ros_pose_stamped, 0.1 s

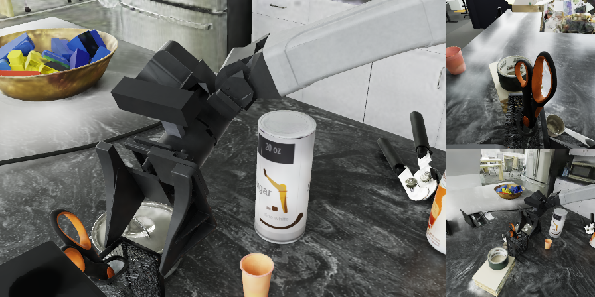R 511 201 113, 19 91 -38, 97 -22 -3, 74. Camera 287 567 488, 28 -82 -50, -94 -33 0
pose: {position: {x: 0.5109, y: 0.2011, z: 0.1127}, orientation: {x: -0.655, y: -0.510, z: -0.427, w: 0.359}}
gripper: {position: 0.0740}

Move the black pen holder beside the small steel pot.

pose: {position: {x: 0.5075, y: 0.1653, z: 0.1560}, orientation: {x: -0.625, y: -0.523, z: -0.462, w: 0.350}}
